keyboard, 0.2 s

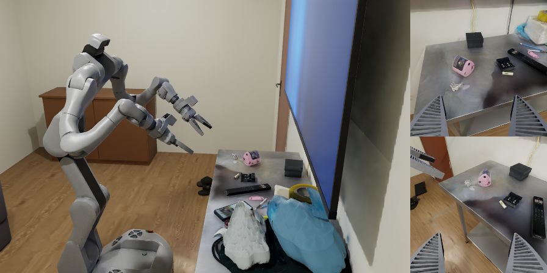R -107 690 1715, 58 67 46, 62 0 -79, 119. L 6 690 1994, 71 64 -29, -37 0 -93, 119. Base. Camera 887, 0 34 94, 100 0 0

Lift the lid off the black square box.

B 10 2 0.0
